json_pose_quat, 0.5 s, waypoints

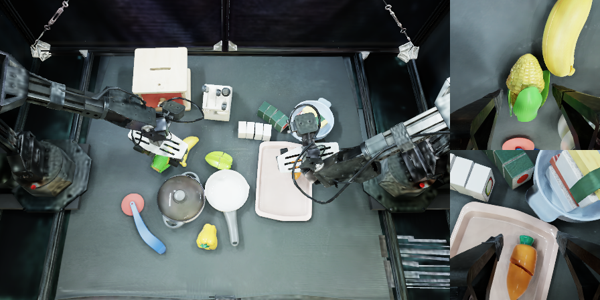R 66 -196 54, 62 6 -78, 21 -97 9, 60. L 46 170 30, 0 -2 -100, -40 -91 1, 58. Camera -303 7 900, 40 -1 -92, 0 -100 1
{"right": {"position": [0.066, -0.196, 0.054], "rotation": [0.007, 0.936, 0.112, 0.332], "gripper": 0.060}, "left": {"position": [0.046, 0.170, 0.030], "rotation": [0.008, 0.978, -0.206, 0.004], "gripper": 0.058}}

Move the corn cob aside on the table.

{"right": {"position": [0.066, -0.196, 0.055], "rotation": [0.007, 0.936, 0.112, 0.333]}, "left": {"position": [0.043, 0.173, 0.026], "rotation": [0.001, 0.978, -0.207, 0.000], "gripper": 0.054}}
